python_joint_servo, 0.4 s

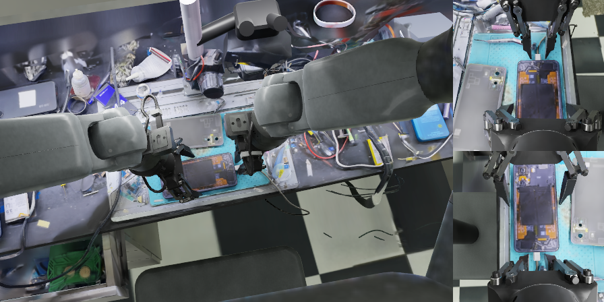R joints 59 68 -124 108 80 -19 -20, 396 -85 16, -1 21 -98, 100 3 0, 27. L joints 137 61 -75 -103 -72 24 16, 393 8 14, 0 -43 -90, -100 -3 1, 89. Camera 114 -9 958, 32 -6 -94, -17 -98 0
right.servo_j([1.026, 1.186, -2.166, 1.882, 1.390, -0.333, -0.352])
right.gripper.move(0.027)
left.servo_j([2.399, 1.063, -1.301, -1.803, -1.256, 0.422, 0.284])
left.gripper.move(0.089)

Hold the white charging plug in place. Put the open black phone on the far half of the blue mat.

right.servo_j([1.022, 1.189, -2.166, 1.880, 1.390, -0.334, -0.352])
right.gripper.move(0.022)
left.servo_j([2.389, 1.071, -1.290, -1.804, -1.262, 0.416, 0.280])
left.gripper.move(0.085)
